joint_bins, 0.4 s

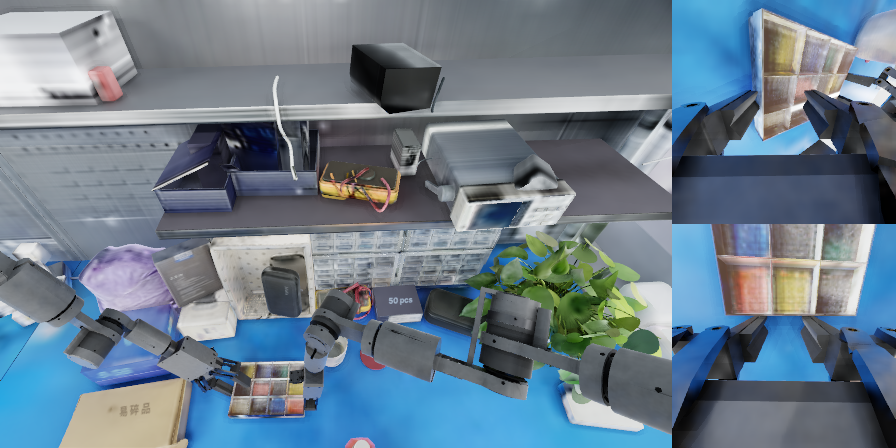R joints 147 -113 -141 -31 34 70 -28, 406 75 28, 8 11 -99, 100 1 8, 39. L joints 27 48 48 -88 -45 -18 -107, 412 263 42, -12 -61 -79, 12 -80 59, 51. Torso joints 112. Base. Camera 104 4 926, 72 0 -70, -1 -100 -1

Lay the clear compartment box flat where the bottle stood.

122 137 128 108 128 134 130 138 129 126 132 130 130 120 128 171 128 128 128 128
